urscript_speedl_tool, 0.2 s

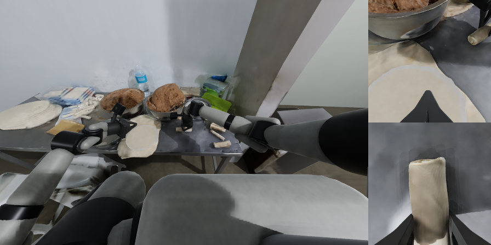R -2 544 471, -26 97 0, 4 1 100, 30. L -252 408 378, 51 53 68, 81 -1 -59, 0. Base. Camera 565, 0 72 69, 100 0 0

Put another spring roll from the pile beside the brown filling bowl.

speedl(in_tool([0.000, 0.001, 0.002, 0.00, 0.00, 0.00]), a=5) # right
rq_move(169) # right
speedl(in_tool([0.005, 0.005, 0.000, -0.01, 0.01, 0.03]), a=5) # left
rq_move(255) # left
set_base([0.000, 0.000, 0.00])
